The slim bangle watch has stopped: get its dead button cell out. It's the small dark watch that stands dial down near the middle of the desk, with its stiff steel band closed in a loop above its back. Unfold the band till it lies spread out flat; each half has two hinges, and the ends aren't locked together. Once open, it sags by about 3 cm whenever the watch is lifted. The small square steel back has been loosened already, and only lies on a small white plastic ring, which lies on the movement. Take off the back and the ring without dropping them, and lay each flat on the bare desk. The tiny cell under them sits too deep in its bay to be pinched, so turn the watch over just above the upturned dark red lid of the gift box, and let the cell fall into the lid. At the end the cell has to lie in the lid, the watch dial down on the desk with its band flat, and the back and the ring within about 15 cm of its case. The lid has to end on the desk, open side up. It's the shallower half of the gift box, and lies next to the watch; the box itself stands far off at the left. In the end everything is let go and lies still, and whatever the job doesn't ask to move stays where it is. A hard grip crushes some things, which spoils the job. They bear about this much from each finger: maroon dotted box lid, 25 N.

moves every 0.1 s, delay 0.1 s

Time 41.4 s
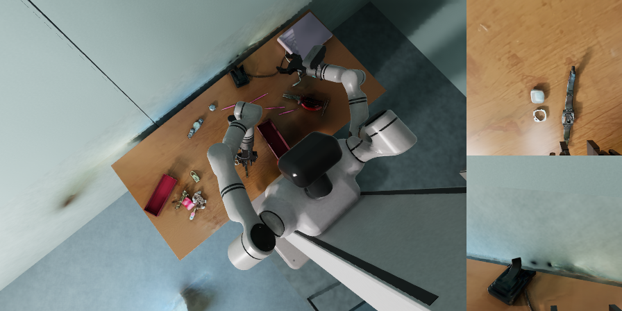C581 R550772395435558549558497581064e613735304 L513791286506590458599500513028e490700275

L498487497e489489500
L499496498e495492501
hold
hold
hold
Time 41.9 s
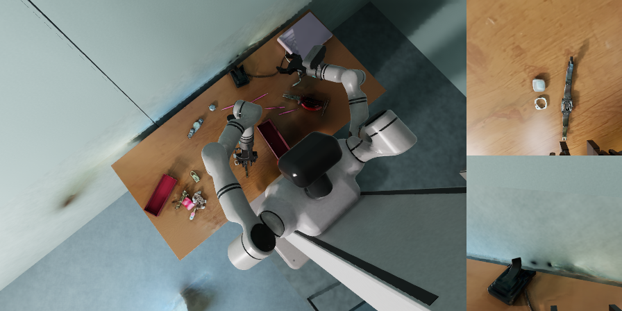C581 R550772395435558549558497581064e613735304 L513787285506590458599500513028e485696275

hold
L498505509506500501472
L497510519511500501472
L496514526515501502483
L496517529517500502500
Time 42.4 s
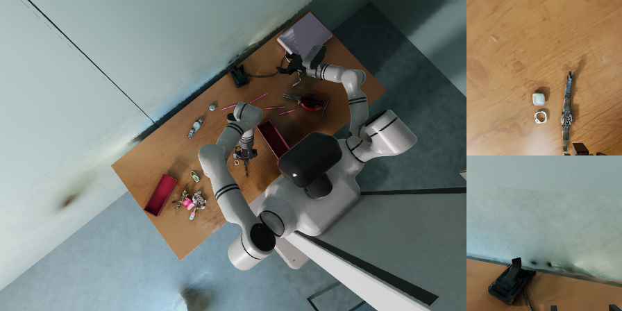C581 R550772395435558549558497581064e613735304 L512789290504595468599500513000e483696274

L497517530517500501500
L494517530517500502500
L496518525515501502500
L497518519512501501500
L499515510506500500500
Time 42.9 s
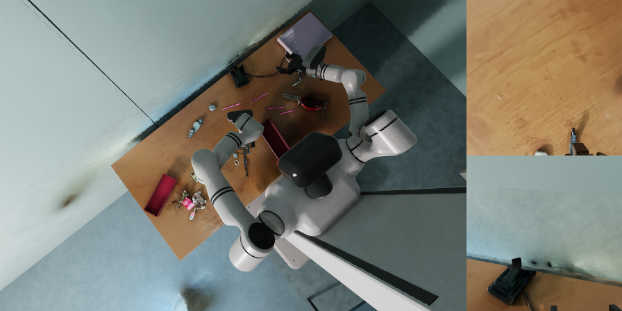C581 R550772395435558549558497581064e613735304 L510798305500600497599500512000e478698270

L501513502
L501510499
L501507499
L500504500
hold
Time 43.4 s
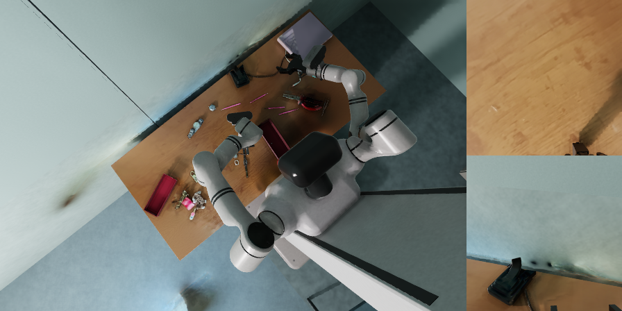C581 R550772395435558549558497581064e613735304 L510803306500600500599500512000e478701269

L500492499
L500484499
L500475495500500500539
L500471489500500501539
L500474488500500501530
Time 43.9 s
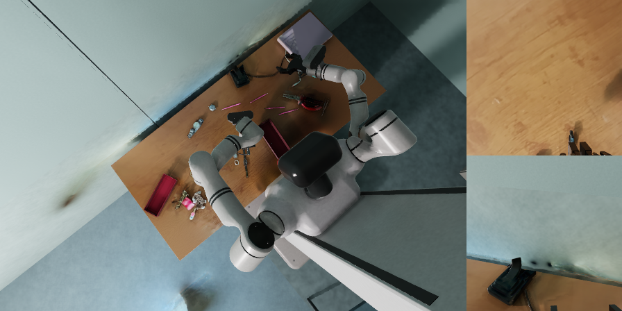C581 R550772395435558549558497581064e613735304 L511794303500600500599500512028e476697268

L499479489500501500510
L498488494
L498496499
hold
hold
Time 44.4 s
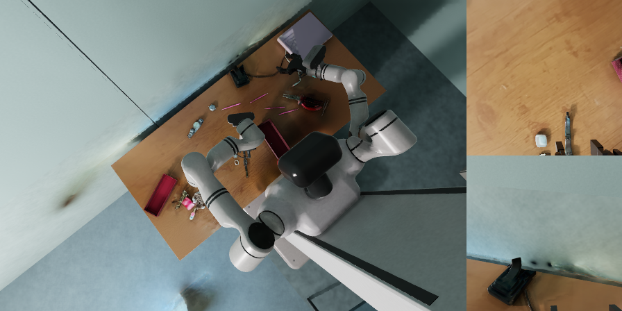C581 R550772395435558549558497581064e613735304 L511789301500600500599500512038e472694268

hold
hold
hold
hold
hold
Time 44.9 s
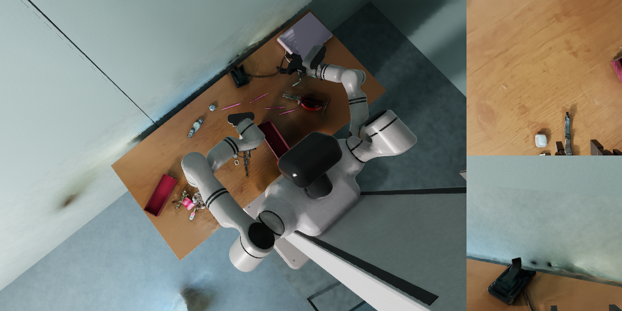C581 R550772395435558549558497581064e613735304 L511789301500600500599500512038e472694268

hold
hold
hold
hold
hold
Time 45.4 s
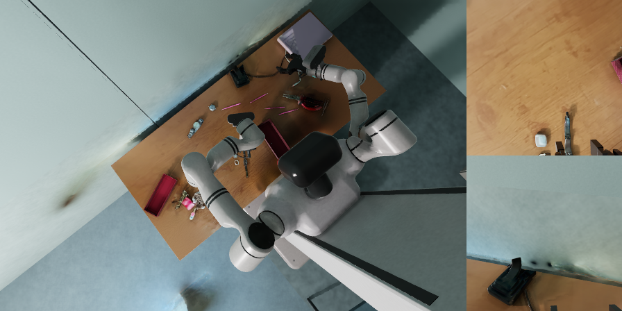C581 R550772395435558549558497581064e613735304 L511789301500600500599500512038e472694268

done
